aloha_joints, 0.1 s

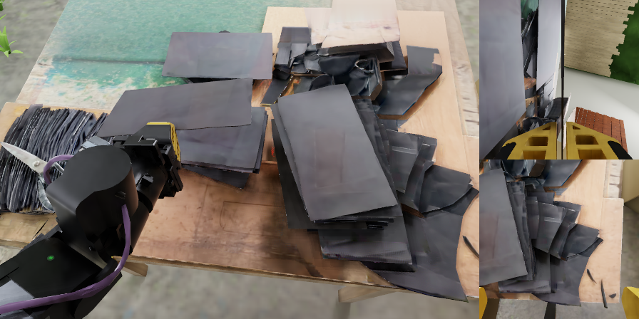R joints -13 77 98 -84 -7 -11, 270 -275 317, 47 1 -88, -1 -100 -2, 93. L joints -25 54 19 17 -19 -105, 313 141 180, 95 -9 -29, 30 12 95, 2. Camera 67 -5 568, 47 8 -88, 8 -100 -5
[-0.438, 0.946, 0.340, 0.291, -0.328, -1.828, 0.02, -0.234, 1.341, 1.710, -1.470, -0.118, -0.193, 1.00]

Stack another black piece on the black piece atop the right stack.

[-0.329, 0.920, 0.431, 0.136, 0.005, -1.680, 0.00, -0.234, 1.341, 1.710, -1.470, -0.118, -0.193, 1.00]
